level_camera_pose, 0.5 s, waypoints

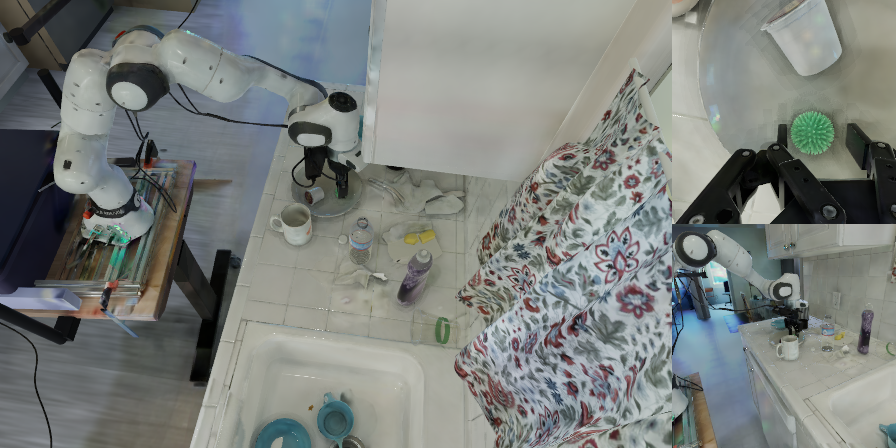R 14 1068 803, 0 100 0, -9 0 100, 54. Camera 1308, 0 84 53, 100 0 0
R503767451500600500491500600054

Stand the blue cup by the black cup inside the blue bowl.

R507756477508599492490509599046
